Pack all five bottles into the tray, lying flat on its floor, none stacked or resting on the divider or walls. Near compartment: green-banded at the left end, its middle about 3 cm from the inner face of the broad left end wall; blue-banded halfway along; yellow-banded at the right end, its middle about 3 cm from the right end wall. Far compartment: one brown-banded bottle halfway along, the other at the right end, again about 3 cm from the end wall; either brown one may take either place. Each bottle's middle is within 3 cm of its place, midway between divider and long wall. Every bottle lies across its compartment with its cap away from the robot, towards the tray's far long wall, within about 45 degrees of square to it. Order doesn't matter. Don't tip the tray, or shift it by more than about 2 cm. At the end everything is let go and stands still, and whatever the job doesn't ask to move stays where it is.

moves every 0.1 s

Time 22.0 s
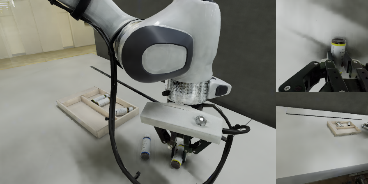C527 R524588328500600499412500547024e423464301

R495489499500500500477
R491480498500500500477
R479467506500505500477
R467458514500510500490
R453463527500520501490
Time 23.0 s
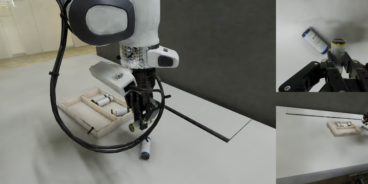C527 R498575347499600500446500584024e409440312

R429499537499543500490
R429499538499542500490
R433501537499536500490
R438502536500531500490
R451502528500522500490
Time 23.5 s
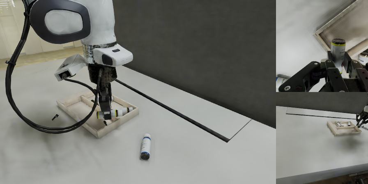C527 R473577361499600500491500600024e398431322

R464501521500515500490
R481500511500509500490
R492499506500505500490
R499499503
R501499504
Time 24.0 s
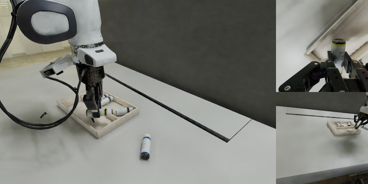C527 R466577364499600500502500600024e394429324

R501499506
R500499507
R500500507
R500500506
R500500505
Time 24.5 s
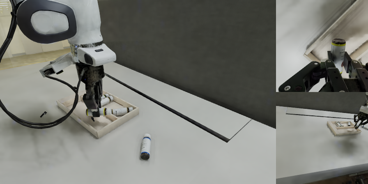C527 R466577365499600500502500600024e394429324

R501500504
R502500503
R502501501
hold
R500502499
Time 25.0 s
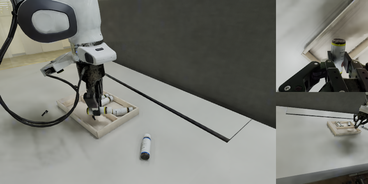C527 R466576365500600500502500600024e394429324

R500502499
R500502499
R500502499
R500502499
R500502499
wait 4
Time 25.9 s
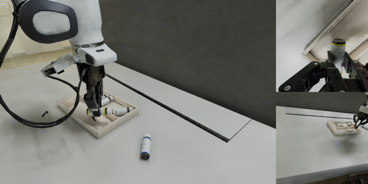C527 R466577365499600500502500600024e395430324

hold
R500505500
R501510500500501499490
R501516500
R502519500
R503516502
R505515502501498498490
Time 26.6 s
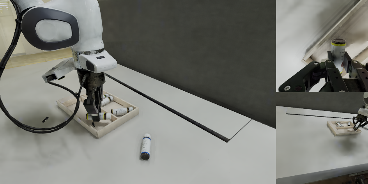C527 R465582365497600499502501600024e396432325

R506512502501496498490
R506511501501495498490
R506508500501495497490
R507508498501490497490
R507508497501486497490
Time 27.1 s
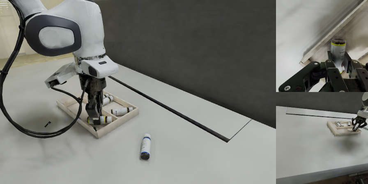C527 R465585365497600498497501600024e398435326

R507507497501487497490
R506506497502488497490
R506505498502489497490
R505503499501491497490
R504502499501493497490
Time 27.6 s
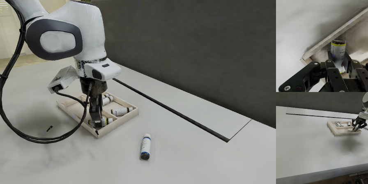C527 R466587364497600499487501599024e400436325

R503501500501495498490
R503501500501496498490
R503501500501497498490
R504501499501497498490
R503501500501498498490
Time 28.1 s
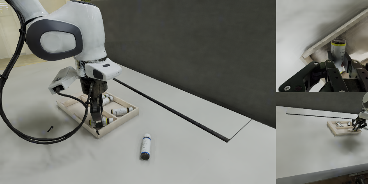C527 R467587364498600499484500599024e400436325

R502501499
hold
hold
hold
hold
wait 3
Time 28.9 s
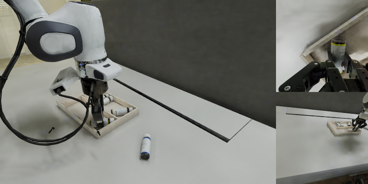C527 R467587364499600500483500599024e400436325

hold
hold
hold
R498500499500500500517
R498500499500500500517
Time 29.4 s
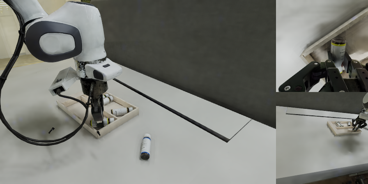C527 R467587364500600500483500599028e400435324

R495490497500500500517
R492479496500500500509
R502460491500491500500
R511444486500482500500
R530445477500468501500
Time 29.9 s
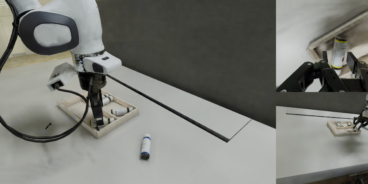C527 R469580361501600500473500596041e399432321

R543453469499458502500
R551468465499450502500
R556481465498446502500
R556491467499444502500
R557498470499444502500
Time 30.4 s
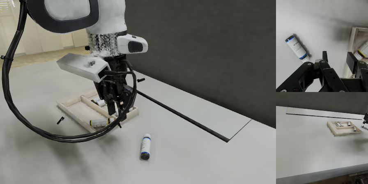C527 R486569347502600500420501561041e403429308

R555504473499449502500
R555508474499455502500
R545509481499467502500
R537509487499476502500
R525506496499486502500
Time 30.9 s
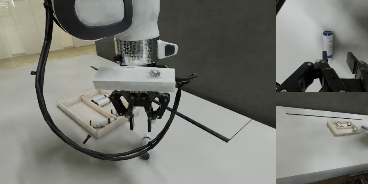C527 R501571335502600500402502517041e411436300

R516503502499492502500
R510501505499496502500
R507499505499498502500
R506499504
R505499503
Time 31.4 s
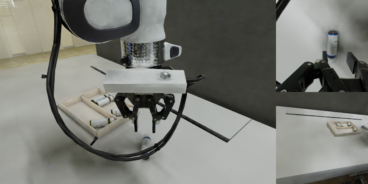C527 R503571336501600500401501513041e412438300

R505499502
R504500502
R502501501
hold
hold
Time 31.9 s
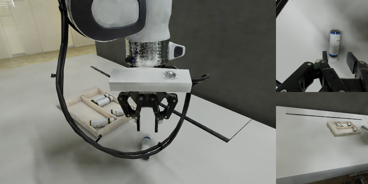C527 R504572336500600500401500512041e413440300

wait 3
R500499499
R500499498
R500499498
R500499499
R499508497
R497518497
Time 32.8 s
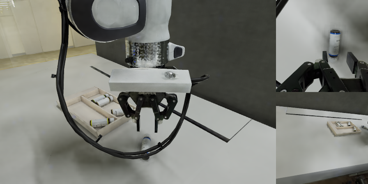C527 R504572336500600499401500512041e413440300

R497526497
R498531498500499500500
R500527500
R503524501
R506520503
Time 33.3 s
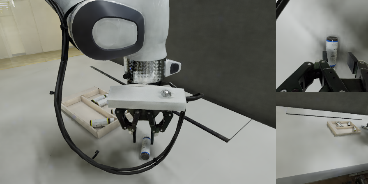C527 R501581335498600498401498512041e415444301

R507517503502500497500
R507514503502500497500
R507513503502500497500
R506512503
R506511503
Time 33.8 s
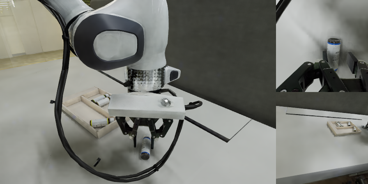C527 R502584335498600499401498512041e417446301

R506511503
R506511502
R506509502
R506507503
R506506503
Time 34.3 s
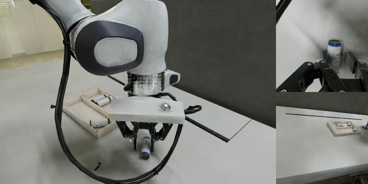C527 R502586335498600499401498512041e417448301

R506505503
R506504503
R506504502
R505504502
R503503501
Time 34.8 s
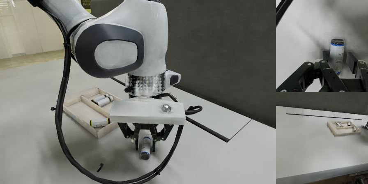C527 R503587335500600500401500512041e418449301

R502502501
hold
hold
hold
R499499500499500501460
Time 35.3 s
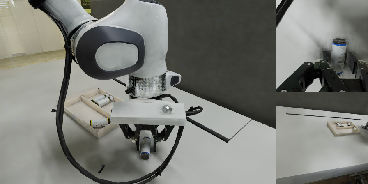C527 R503588336501600500401501512039e418449301

R499499500499500501460
R499499499499500501463
R498499499500500501473
R494491497500500501477
R490482496500500501477
R481468503500505501477
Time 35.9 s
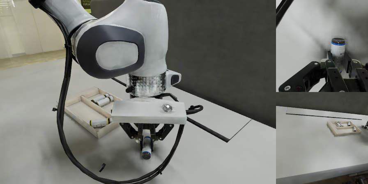C527 R504587336501600500401501511024e417448302

R471455510500511501490
R456456524500523502490
R444462536500533502490
R437473542500542503490
R435482542500547502490
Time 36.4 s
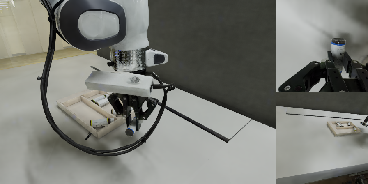C527 R493577348500600499409501541024e410438307

R437488538500550501490
R439491534500552500490
R440493532501553500490
R440493531501553499490
R440494532501552499490
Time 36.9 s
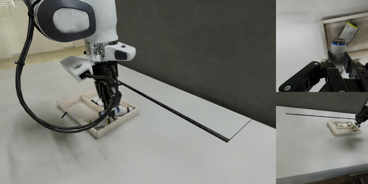C527 R474576364499600498449501586024e400432320

R439495533501551499490
R441497532501544500490
R445498529501538500490
R456498520501529500490
R466498512501522500490
